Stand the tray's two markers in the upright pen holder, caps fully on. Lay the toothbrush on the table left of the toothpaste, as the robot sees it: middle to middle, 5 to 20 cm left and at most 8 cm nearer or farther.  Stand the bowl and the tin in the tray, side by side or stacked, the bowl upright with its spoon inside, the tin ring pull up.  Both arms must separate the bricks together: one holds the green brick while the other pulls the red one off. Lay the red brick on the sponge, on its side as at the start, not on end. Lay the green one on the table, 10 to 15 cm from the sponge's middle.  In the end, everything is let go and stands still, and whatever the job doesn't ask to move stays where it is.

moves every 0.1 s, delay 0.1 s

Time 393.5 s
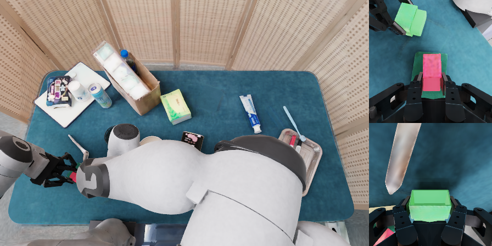C569 R438706267469589467573500432057e522565246 L401699271542588479452502412027e425548235

R489508499 L495508507
R489507499 L496507504
R489507498 L498506501
R490507498 L499503499
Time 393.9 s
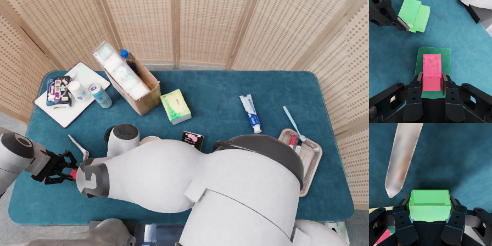C569 R438707267469589467574500432057e521565247 L400700273541588478452501412027e425548239

R491507499
R493506499 L500498499
R496504500 L501497500
R498501500 L501497500
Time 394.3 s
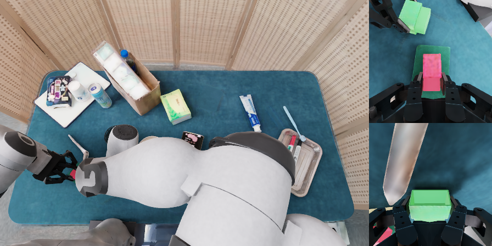C569 R436709267468588466573500432057e520567248 L400702273541588476452499412027e426549241

L501497500
R501498499 L501497500
R501498499 L501497500
R502498499 L501497500
R502498499 L501497500
R502498499 L501497499
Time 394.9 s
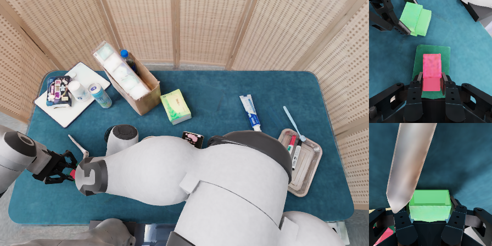C569 R435709267467588465573500431057e520568249 L400701273541588477452499412027e426549241

R502498499 L502498499
R502498499 L502499498
R502498499 L503500497
R502498499 L503500497
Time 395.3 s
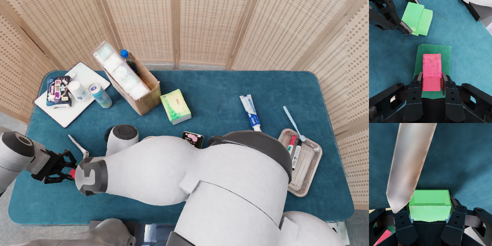C569 R435709267467588465573500431057e520568249 L400701274541589478453500412027e425549240

R502498499 L502500497
R502498499
R502498499
R502498499
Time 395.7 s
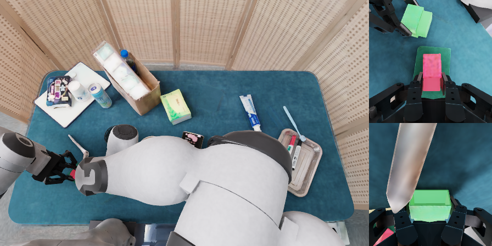C569 R435709267467588465573500431057e520568249 L400701273541588478453500412027e425549240

R502498499
R502498499500500499514 L499500500499501500519
R502498499500500499513 L499500500499501500519
R502499499500500499513 L499500500499501500519
R502500499500500499507 L499500500499501500514
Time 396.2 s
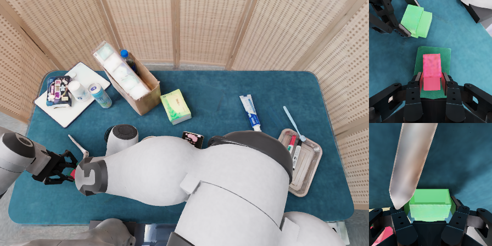C569 R435709267467588466573500431067e520568249 L400701273541588478453500412038e425549240

hold
hold
hold
hold
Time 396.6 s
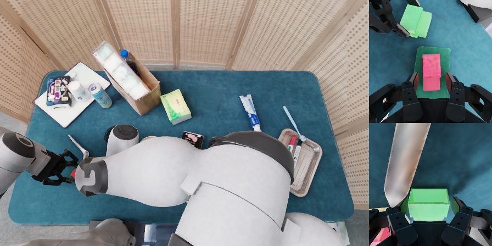C569 R435709267468588466573500432070e520567249 L400701273541588478452500412046e425549240

hold
hold
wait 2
R504489505 L494490503
R507479508 L490480505
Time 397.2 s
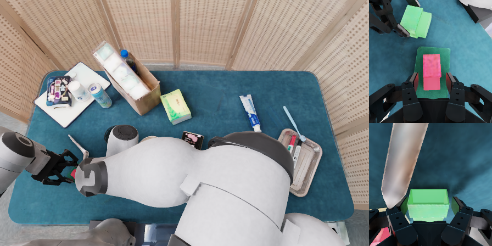C569 R435709267468588466573500431070e520567248 L400700273541588477452500413046e425549239

R513458512500501500500 L487461507
R519441515 L486446509501497501500
R533428516501505499468 L489442509503496500500
R546422517502510498468 L493444508504495500500
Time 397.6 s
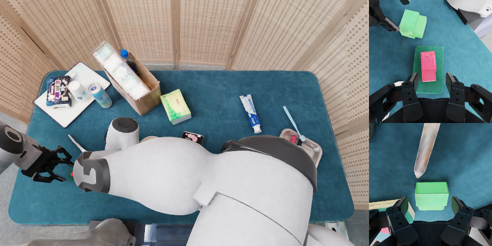C569 R437698271467588466571500430069e525562244 L396692274540588473449497414046e425547233

R562427519503515496470 L498457505504496500500
R574435519504518495485 L500469503502496500500
R583447520504521494500 L502481502501497500500
R587456521504523494500 L502488501
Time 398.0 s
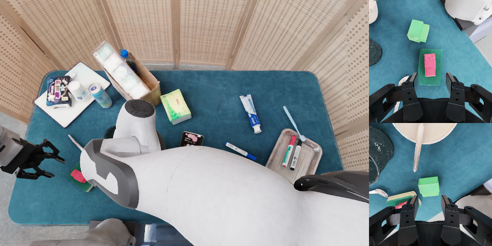C569 R451677278464589473559500420038e541550231 L393678276541588477450500413046e425545219

R590465523504524493500 L502494501
R591470524503525493500 L502497500
R591476525503526493500 L503498500
R591479526503526493500 L503498500
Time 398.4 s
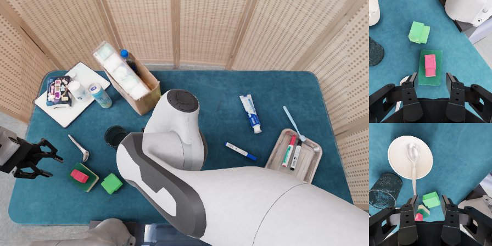C569 R476666286464592485537499407038e557545215 L393677276541588477450500413046e425545217

R591483526503527493500 L503498501
R591486526502527492500 L503498501
R591489527501527492500 L503498501
R590491527501527492500 L503498501
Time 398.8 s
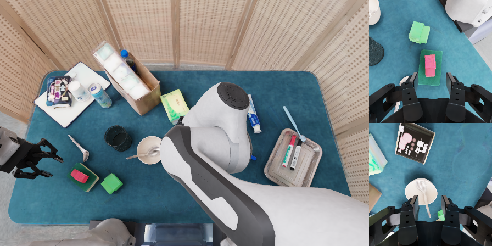C569 R502661294467594496509499400038e565545203 L393677276541588477451499413046e425545217

R590493528501527492500 L503499500
R590495529500527492500 L502500499
R590497529499527492500 L502501499
R590498529498527492500 L502502498
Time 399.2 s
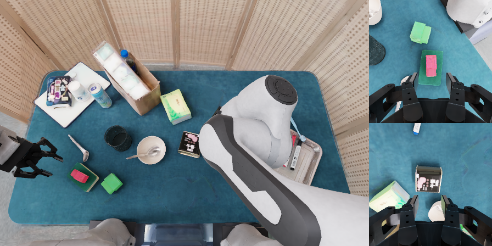C569 R529659303474596505479499402038e566546196 L394676277541588477452499412046e425545216

R589499530498527492500 L502502498
R589500532497527492500 L501502499
R588503535496527493500 L501501499
R589508539495527493500
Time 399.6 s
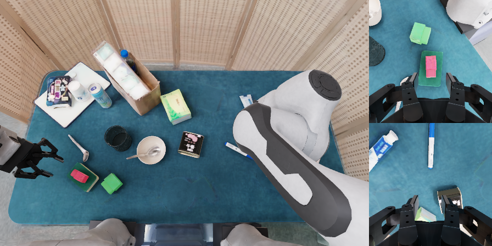C569 R552658309481598510455500411038e565546196 L394676276541588477452499412046e425545216

R590515541494527493500
R591521544493527493500
R590528545493526494500
R590533546493526494500
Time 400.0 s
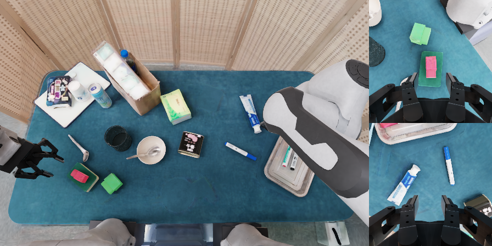C569 R577659315489599511431500428038e564544204 L394676276541588477452499412046e425545216

R590541546493525494500
R589546545492525495500
R583552543493523495500
R579555541493521496500
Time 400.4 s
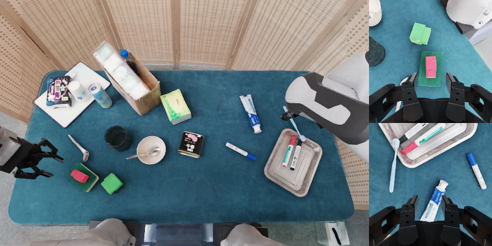C569 R604667325495600506412499453038e570546225 L394676276541588477452499412046e425545216

R566554536494516496500
R555551532495513497500
R541542527497509497500
R531534523498506498500
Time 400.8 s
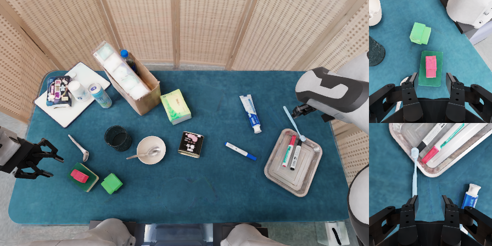C569 R620679331498600501405498468038e576551242 L394676276541588477452500412046e425545216

R523526520499504498500
R519521517500503499500
R515516515
R513514513
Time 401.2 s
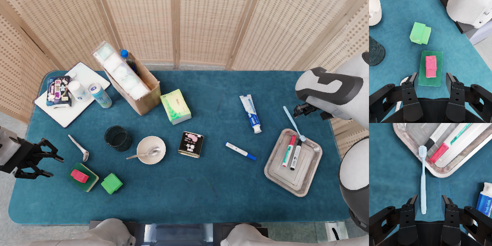C569 R626686334499600499403499474038e579556250 L394676276541588477452500412046e425545216

R511512512
R509511511
R509511511
R508511511
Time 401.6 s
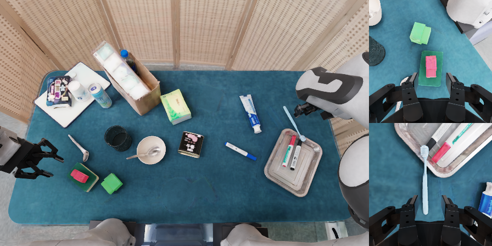C569 R627686334500600499403499475038e579556251 L394676276541588477452500412046e425545216

R507511510
R504509508
R501506506
R499501503
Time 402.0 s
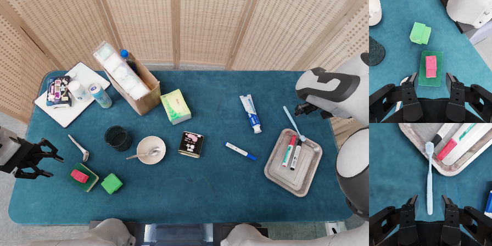C569 R629689336501600499403500475038e580558254 L394676276541588477452500412046e425545216

R498498501
R498496499
R498496498
R498496497
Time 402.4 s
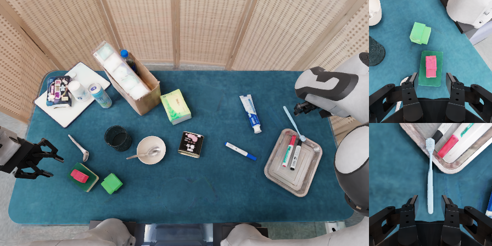C569 R629690338500600499403500476038e581559255 L394676276541588477452500412046e425545216

R498496497
R498496497
R498496497
R499497497
R498497497
R498498496
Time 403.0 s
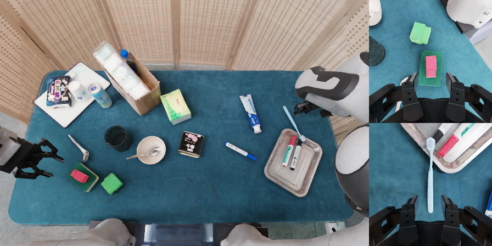C569 R629689338500600500403500475038e581559255 L394676276541588477452500412046e425545216

R498499496
R498500495
R498501496
R499501497
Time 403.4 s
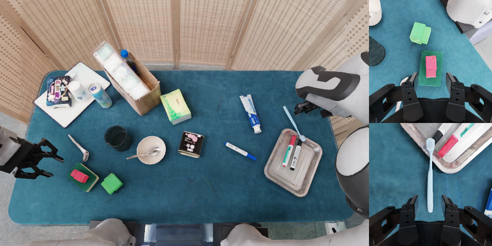C569 R629689337500600500403500475038e581558254 L394676276541588477452500412046e425545216

hold
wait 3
R501511501
R501523501
R501537502
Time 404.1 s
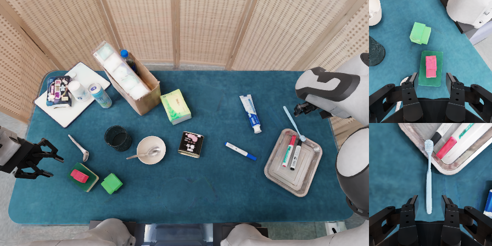C569 R629690336499600500403499475038e581559255 L394676276541588477452500412046e425545216

R503550504
R504552506
R505550508
R505541509
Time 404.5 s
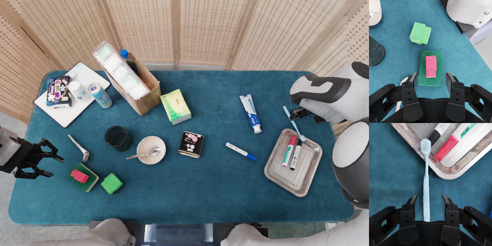C569 R628699335499600499403499475038e582561258 L394676276541588477452500412046e425545216

R505531510
R506522512
R506517512
R506514513
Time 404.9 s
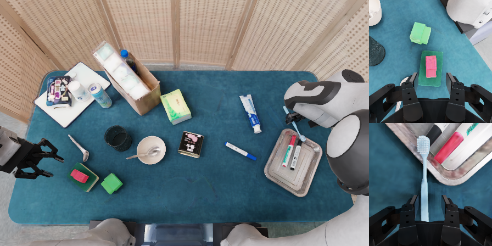C569 R628706334499600498403499475038e583565262 L394676276541588477452500412046e425545216

R506513513
R506512513
R506512513
R507512513
R506512511
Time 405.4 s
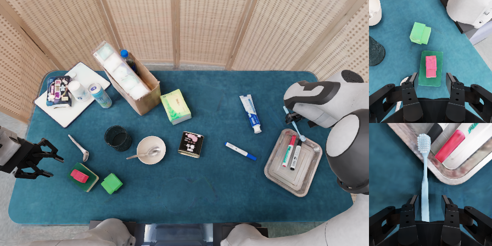C569 R628706334499600499403499475038e584565262 L394676276541588477452500412046e425545216

R505510508
R503506504
R501501502
R499497500
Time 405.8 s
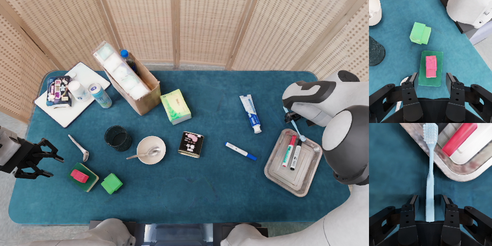C569 R630710337500600499403500475038e585568265 L394676276541588477452500412046e425545216

R499495499
R498495498
R498496497
R498496497
R498496497
R498496497
R498496497
R498497497
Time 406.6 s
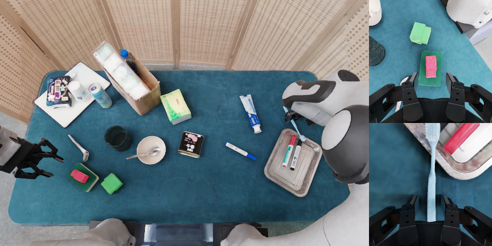C569 R630710338500600500403500475038e585569266 L394676276541588477452500412046e425545216

R498498496
R497499495
R497500495
R498500497
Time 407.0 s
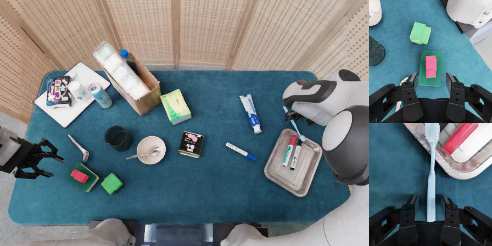C569 R630709338500600500403500475038e585568265 L394676276541588477452500412046e425545216

hold
hold
hold
hold
R500500501500501500462
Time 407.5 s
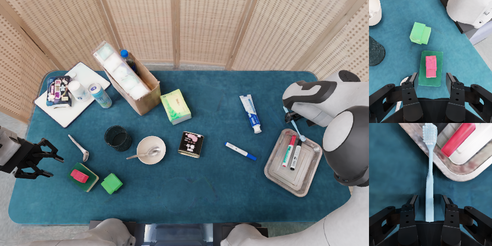C569 R629709337500600500403500475038e585568265 L394676276541588477452500412046e425545216

R500500501500501500462
R500500501500501500464
R500500501500500500479
R500500500500500500490
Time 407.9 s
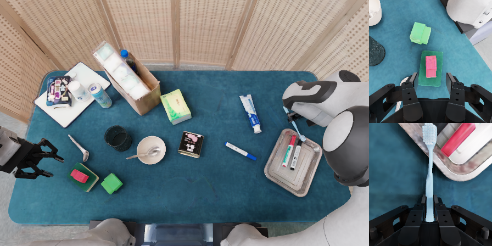C569 R629709337500600500403500475010e585567264 L394676276541588477452500412046e425545216

R500500500500500500490
R500500500500500500490
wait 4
R500488500
R500477500
R485461501
R471449502
R446454501
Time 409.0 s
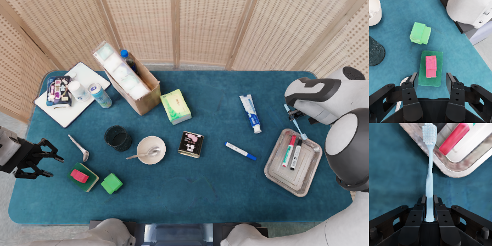C569 R629705338499600500403499475010e584566263 L394676276541588477452500412046e425545216

R427464499
R416479497499501497490
R413492495498501496490
R415498496498501496490
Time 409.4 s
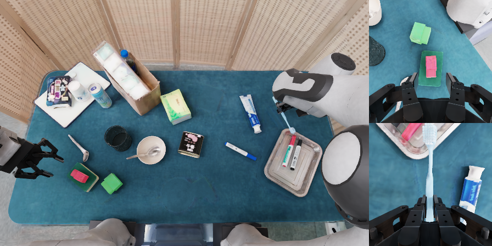C569 R606692340497600501403497475010e574557255 L394676276541588477452500412046e425545216

R418500498499501496490
R421502501500500496490
R422503503501500496490
R431512504502501496490
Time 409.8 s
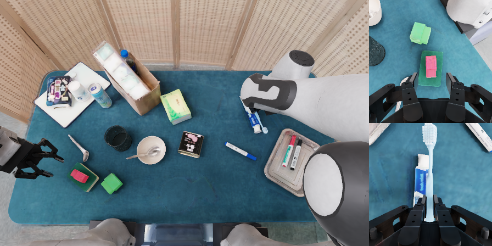C569 R578692340496600498403496475010e566555252 L394676276541588477452500412046e425545216

R440521504502501496490
R463530504502501496490
R483539505502501496490
R499541507502501496490
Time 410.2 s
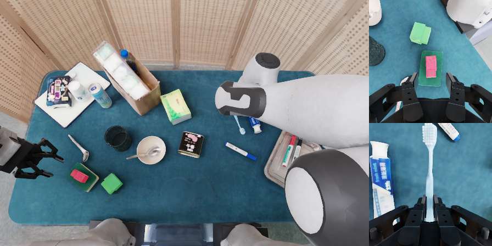C569 R558695339497600498403496475010e561556253 L394676276541588477452500412046e425545216

R506541507502501496490
R506534508501501496490
R505528508501501497490
R504521510502501497490
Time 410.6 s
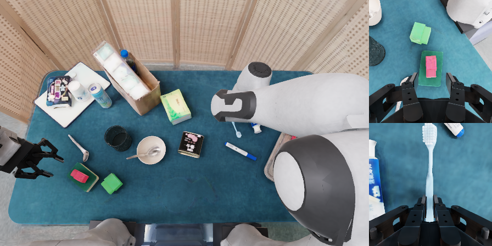C569 R557704338498600498403497475010e560559258 L394676276541588477452500412046e425545216

R504517511502501497490
R504513512502501497490
R503512511502501498490
R503510512502501498490
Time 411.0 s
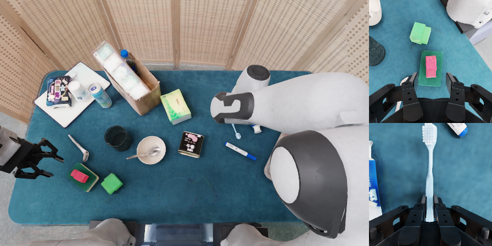C569 R558707338498600498403498475010e560560260 L394676276541588477452500412046e425545216

R503510512502501498490
R503510511
R503510511
R503510510
R503508508
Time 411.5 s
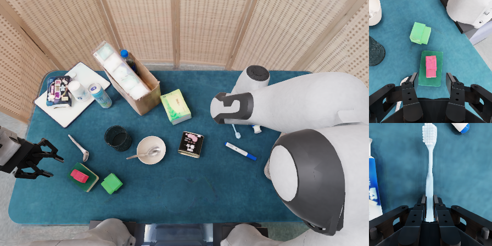C569 R558708339498600500403498475010e560561261 L394676276541588477452500412046e425545216

R502505506
R502502503
hold
R500498498
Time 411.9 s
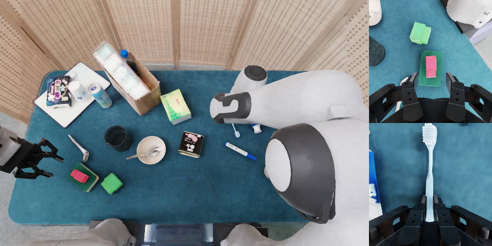C569 R558710341500600500403500476010e559563263 L394676276541588477452500412046e425545216

R500498498
R499498498
R499498498
R499498498
R499498498
R500498498
R500498498
R500498498
R500498498
R500498498
R500498498
R500498498
R500498498
R500498498500500500520
R500498498500500500520
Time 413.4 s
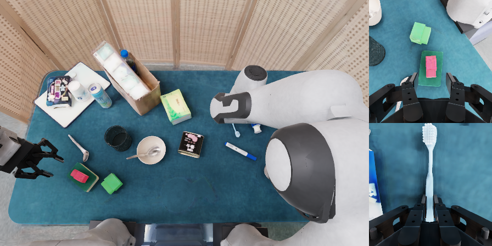C569 R558710342500600500403500476010e560563263 L394676276541588477452500412046e425545216

R500498498500500500520
R500498498500500500510
R500499497
R500499497
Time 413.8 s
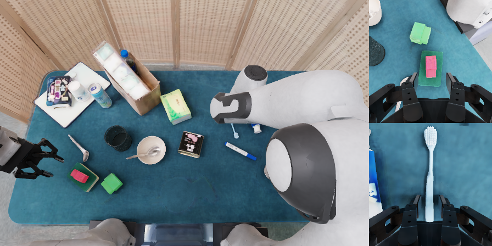C569 R558709342500600500403500476030e560563263 L394676276541588477452500412046e425545216

R500500498
hold
hold
hold
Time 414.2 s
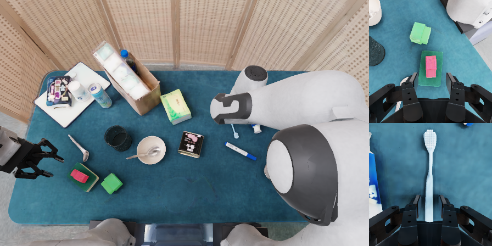C569 R558709341500600500403500476030e560562262 L394676276541588477452500412046e425545216

hold
R500489501
R500478501
R510463497497502499500
R520451494496505499500
R544456487491512498500
R564466482488518497500
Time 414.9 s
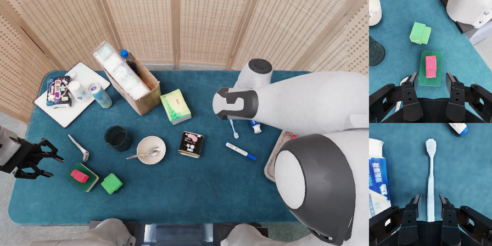C569 R559702340500600498403499477030e560559258 L394676276541588477452500412046e425545216

R579481478484522498500
R584493479483523498500
R584499482482524500500
R582502486482524500500
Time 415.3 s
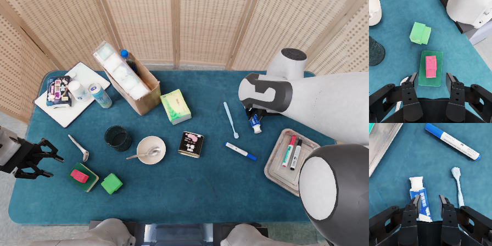C569 R583692330499598481400499500030e566555252 L394676276541588477452500412046e425545216

R579506489482524502500
R578509493483523503500
R570512496484521504500
R562513500486520505500
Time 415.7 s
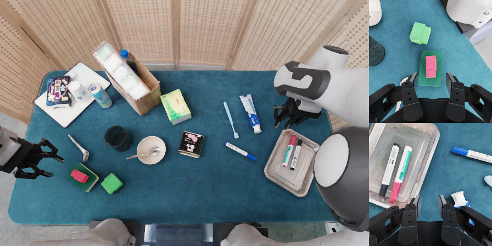C569 R608689320492593464403501524030e573558256 L394676276541588477452500412046e425545216

R547513505489517505500
R537512509492514505500
R525512512495510504500
R517511514496507504500
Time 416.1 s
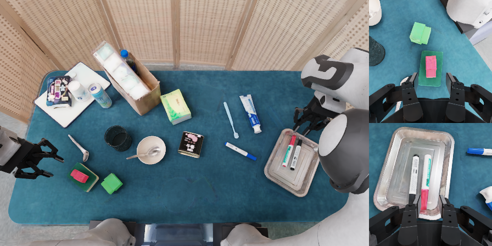C569 R624689316482588455408502540030e581564262 L394676276541588477452500412046e425545216

R510510514498505504500
R507509515499504503500
R504509515500503503500
R501509515501503503500
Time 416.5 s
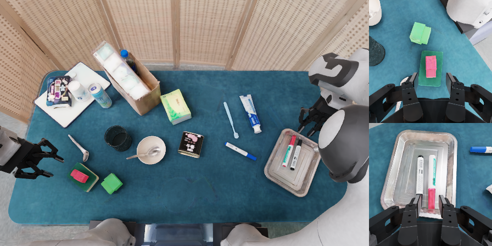C569 R628690315479586453410502544030e583567265 L394676276541588477452500412046e425545216

R500509515501502503500
R499509515501502502500
R499509515
R499509515
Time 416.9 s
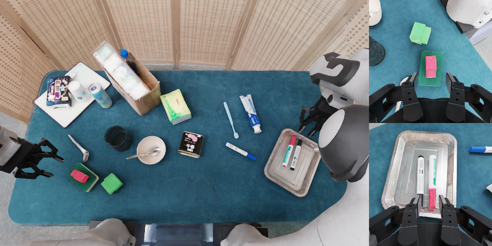C569 R629689315478586453411502545030e583568265 L394676276541588477452500412046e425545216

R500509513
R501507510
R501504506
R500501503
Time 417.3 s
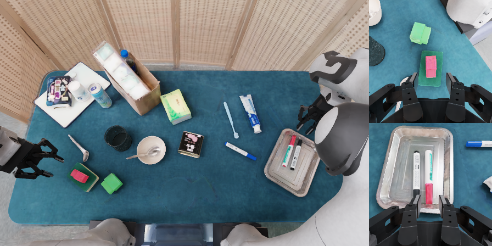C569 R629692318476585454412501547030e584570268 L394676276541588477452500412046e425545216

R499498501
R499496499
R500497498
R500497497
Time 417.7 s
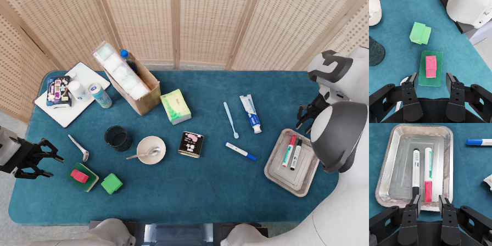C569 R629692320477585453411501546030e584571269 L394676276541588477452500412046e425545216

R499498498
R498498498
R498498498
R498498498
R498498498
R498498498
R498498498
R498499498
